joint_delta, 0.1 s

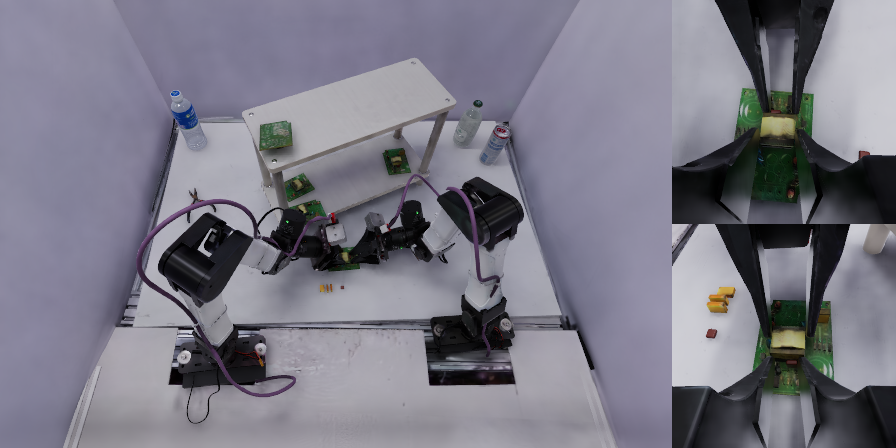R joints 25 113 27 55 -68 -26, 223 -37 25, -9 98 -20, 100 8 -5, 18. L joints -39 101 32 34 43 24, 223 -1 35, 6 -90 -42, -100 -8 2, 28. Camera -204 70 941, 50 -7 -86, -10 -99 1

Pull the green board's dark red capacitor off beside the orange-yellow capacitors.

R501492504506497495499 L501499498506498498484
